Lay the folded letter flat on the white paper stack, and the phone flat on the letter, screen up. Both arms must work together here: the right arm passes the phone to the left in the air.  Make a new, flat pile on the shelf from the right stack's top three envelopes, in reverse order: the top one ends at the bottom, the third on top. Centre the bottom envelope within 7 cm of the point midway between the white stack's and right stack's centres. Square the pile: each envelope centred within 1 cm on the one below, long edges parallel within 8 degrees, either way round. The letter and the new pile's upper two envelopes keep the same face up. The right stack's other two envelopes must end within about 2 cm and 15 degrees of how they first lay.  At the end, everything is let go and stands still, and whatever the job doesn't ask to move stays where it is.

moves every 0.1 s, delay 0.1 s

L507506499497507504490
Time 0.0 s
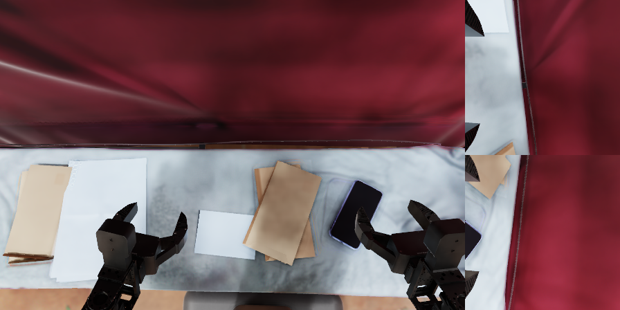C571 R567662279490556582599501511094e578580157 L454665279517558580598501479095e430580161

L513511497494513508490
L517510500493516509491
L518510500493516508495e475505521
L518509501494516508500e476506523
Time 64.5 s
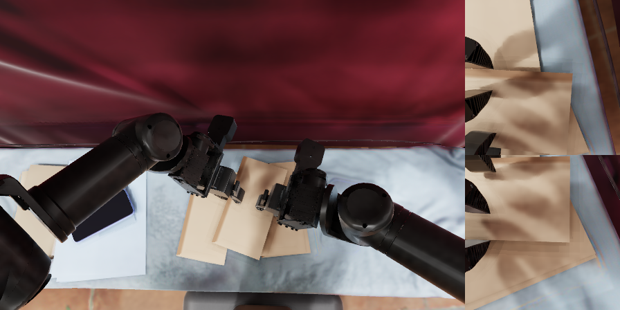C571 R511692279477597508591524467032e586597227 L490693287528595489590470468026e427589249

R460497499502494505500 L467499491500494499500
R475499499501496503500 L482499493499496499500
R476502499501497503500 L483501493499497499500
R470504499501496504500 L478503493500496498500
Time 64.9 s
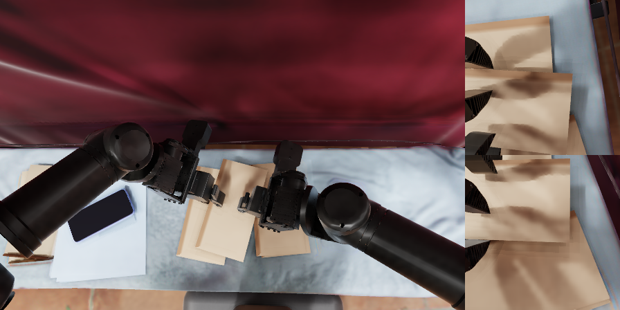C571 R500693279472596508592529473032e580598230 L479693285528596491592471474026e418587244

R461503497501494505500 L468506491499495499500
R476502499501496503500 L483503493499497499500
R482504500501497502500 L490504495500498499500e495501491
R482508500500497502500 L490507495500497498500
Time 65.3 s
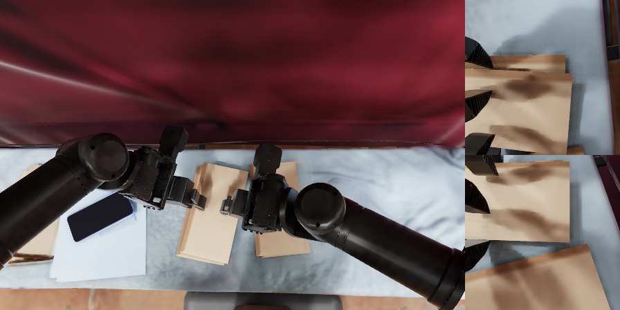C571 R490694278468594508592533478032e573598232 L468695283528596493593471478026e412585240

R483505499500498502500 L490506494499497498500
R489502500 L496504496
R496501500e501498507 L499502498
R500499500e506497507 L498501499
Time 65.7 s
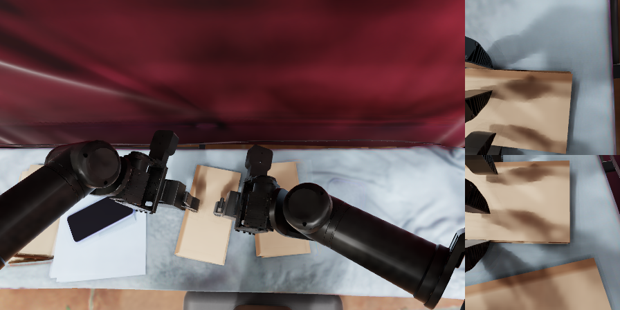C571 R485697277466594507592534480032e569598234 L464697283529595494593470481026e411585238

R505498500 L496499500
R507498499 L491499501
R508492499 L490491502
R508486498 L491484502
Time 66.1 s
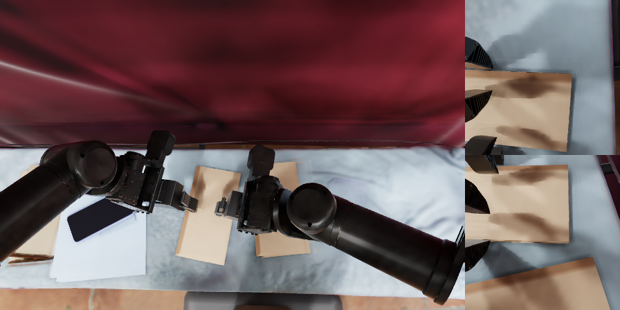C571 R487695277465594507592535481031e573597235 L462696282531595493593468481026e409584238

R514471497500499501530 L485469505501500500535
R522459495500499501530 L476459505500500501535
R530455495501500500522 L468454508501500501526
R529453493501500500508 L468453509501500500510
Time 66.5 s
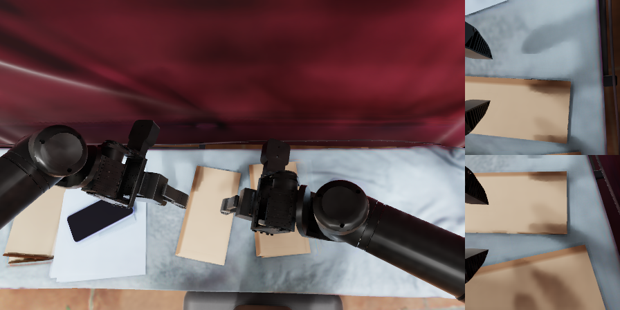C571 R494683276465593507592535481056e583596232 L456683283531595493593468482054e402579236

R518473496 L478473506
R505491500 L492492504e498499497
Le502504498
R502502499
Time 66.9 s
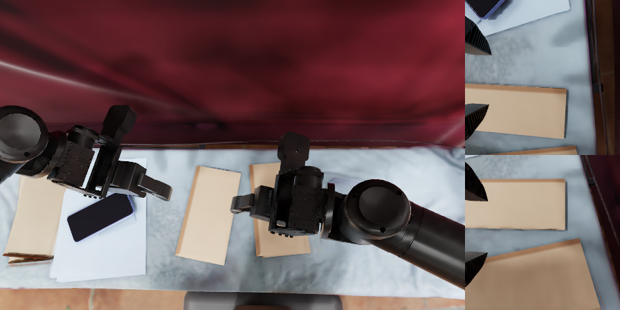C571 R499673275465593508591536482060e592594230 L449674285531595493593468481060e396573235

R502502500
R502502500
R502502500
R502501500
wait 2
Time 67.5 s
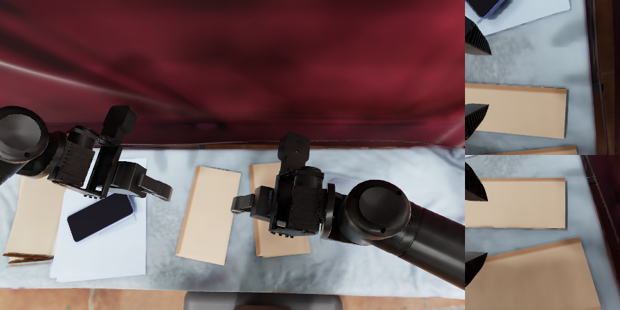C571 R500673274465593508592536482060e593594229 L449674285531595493593469481060e396574234

hold
hold
R514499500 L514504499500498500465
R529498500 L529508499500496500465
R533498500 L538509497500495499473
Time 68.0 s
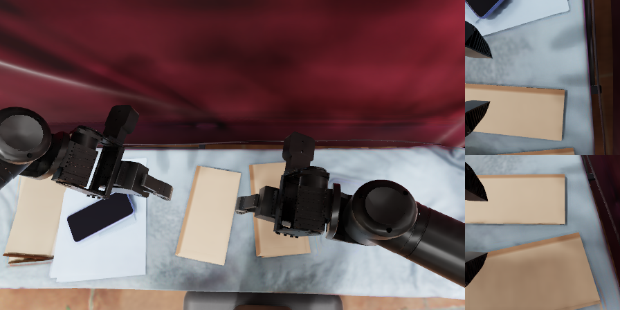C571 R504673274466594507592535481060e595593229 L452675286530595494594470483044e397575234

R530496500 L535509497500495499490
R530496499 L535509497499495499500
R530496500 L535509497499495499500
R530496500 L535510497499495499500
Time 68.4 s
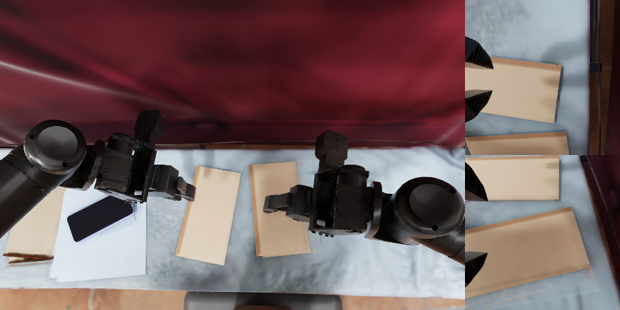C571 R518673275466594508592535481060e606588227 L466678285530595497595470490026e404582233

R531496500 L535511496499495500500
R531496500 L535510496499495499500
R530496499e517488490 L535510495499495499500
R531496499e517487490 L534510496500495500500
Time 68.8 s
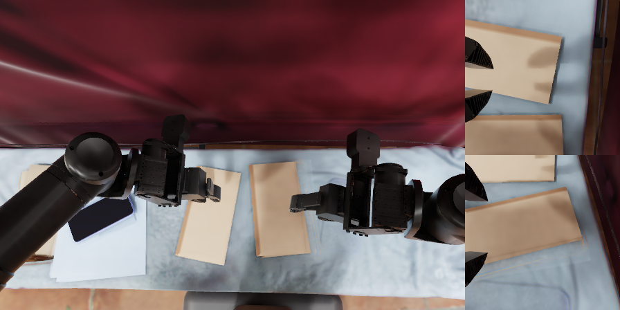C571 R531671275466594508592535481060e614582224 L480682285531595499595469497026e412589233

R530497500 L535509495500496499500
R517498501 L534511495499495499500
R503498500 L534512496499494500500e529515493
R497498498 L533511496499494500500e529514493
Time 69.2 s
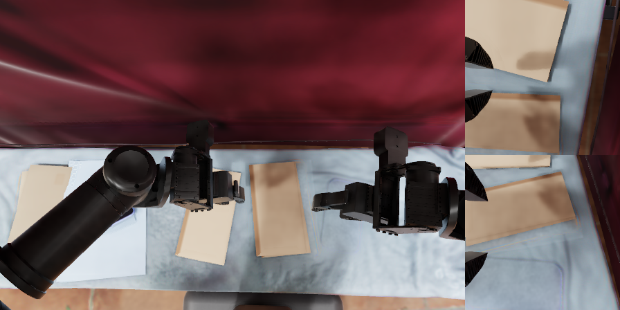C571 R541671275466594508592535481060e620577222 L493686285531595502595469504026e421594232

R497499499 L526520497499496499500
R498499499 L517530499
L509523498
L505514500
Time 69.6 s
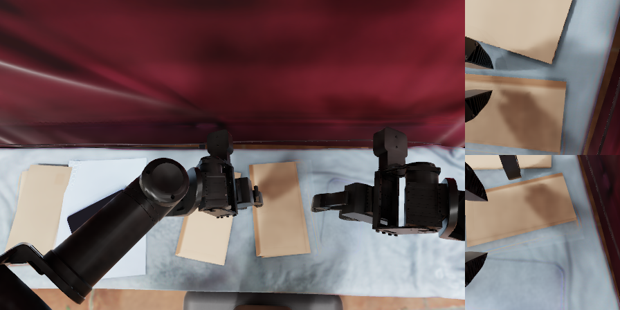C571 R541671275466594508592535481060e620577222 L503694283531595502595469509026e431598231

L501512502
L504507499
L508502497
L510500496
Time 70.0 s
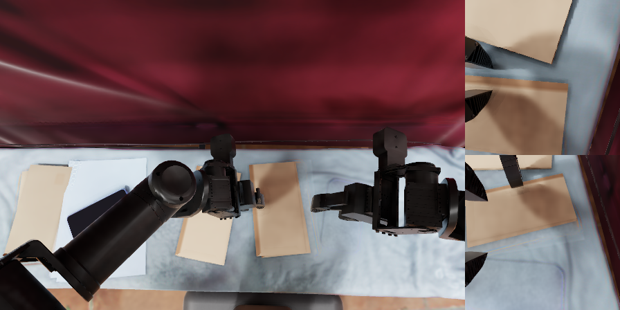C571 R540670275465594508592535481060e620577222 L504698283531595502595469509026e433598232

L510500494
L510500494
L511500494
L511500494
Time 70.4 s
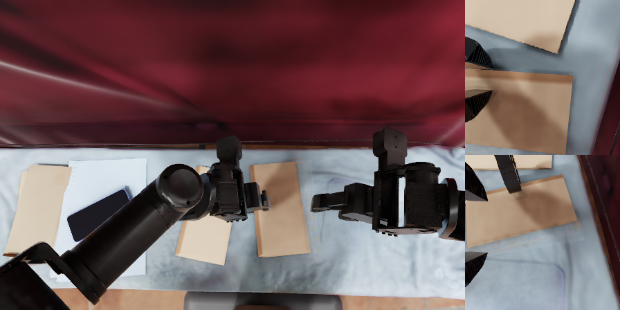C571 R540670275465594508592535481060e620577222 L507698282531595502595469509026e435599231

L511500494
L501487495
L491473497
L488477500
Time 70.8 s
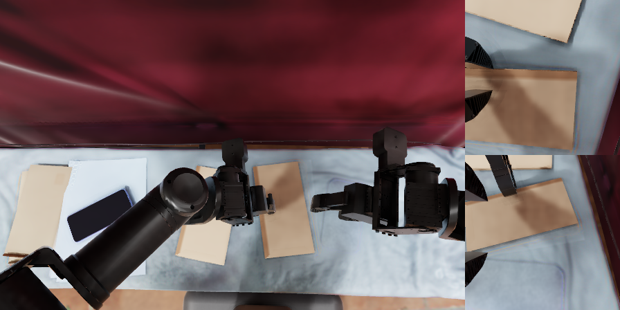C571 R540670275465594508592535481060e620577222 L508695280531595502595469509026e434599230

L485480500501500500535
L479478497500500500535
L478480499500500500526e475492495
L476482499500500499510
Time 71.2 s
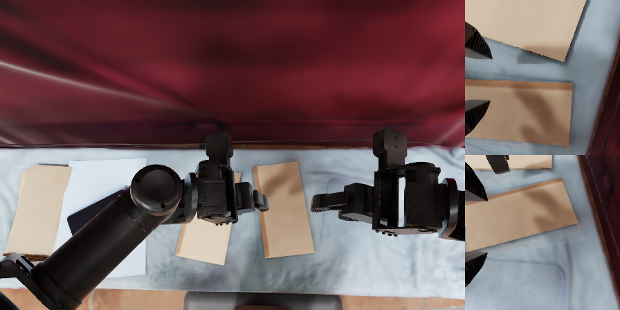C571 R540670275465594508592535481060e620577222 L501686279531595502595469509054e426597226

L474483498
L474485498
L487491499
L490493499
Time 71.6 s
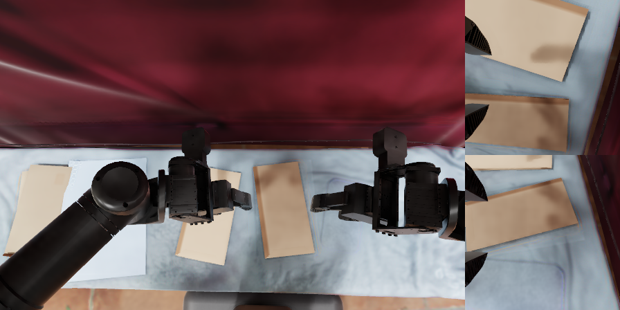C571 R540670275465594508592535481060e620577222 L491679279531595502595469509060e416593224

L489492498
L486492499
L490493499
L492495499
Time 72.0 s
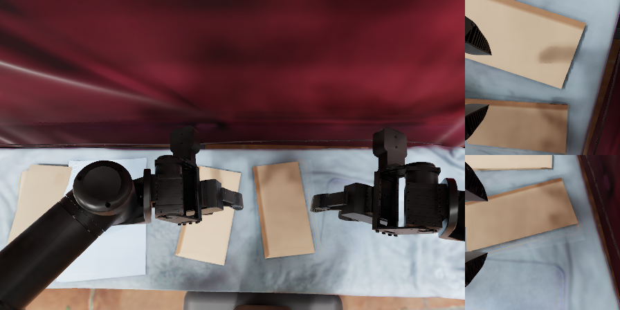C571 R540670275465594508592535481060e620577222 L487676278531595502595469509060e412591223

L493496499
L494496499
L495496499
L495497500
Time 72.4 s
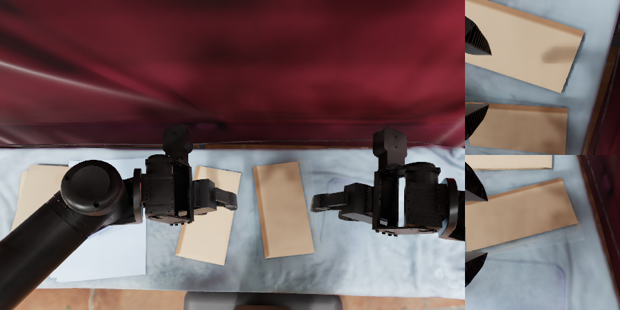C571 R540670275465594508592535481060e620577222 L484675278531595502595469509060e410590222

L495497500
L497498500
hold
hold
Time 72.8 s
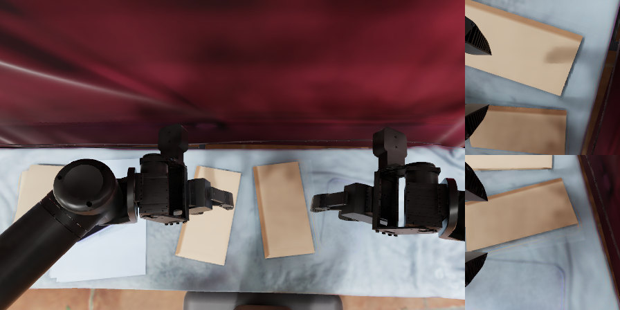C571 R540670275465594508592535481060e620577222 L482674278531595502595469509060e409589222

hold
hold
hold
hold
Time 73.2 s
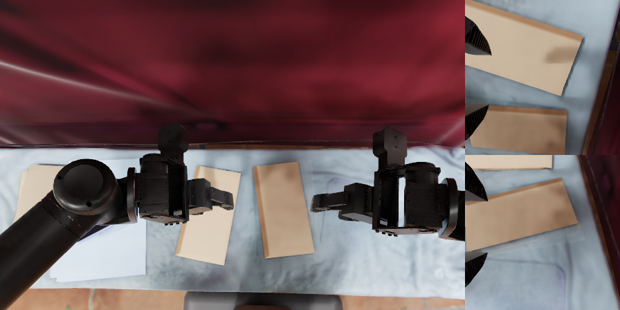C571 R540670275465594508592535481060e620577222 L482674278531595502595469509060e409589222

hold
hold
hold
hold
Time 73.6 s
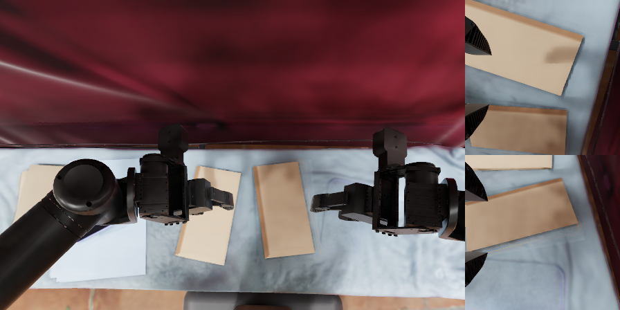C571 R540670275465594508592535481060e620577222 L482674278531595502595469509060e409589222

hold
hold
hold
hold
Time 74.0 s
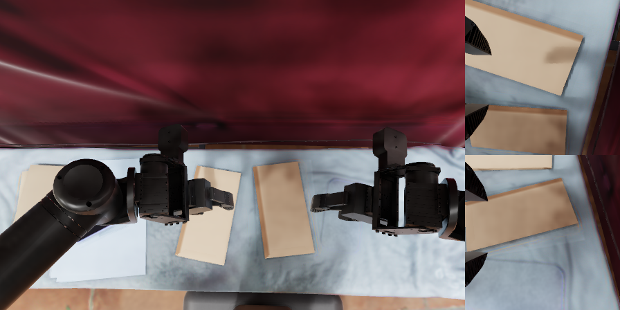C571 R540670275465594508592535481060e620577222 L482674278531595502595469509060e409589222

done
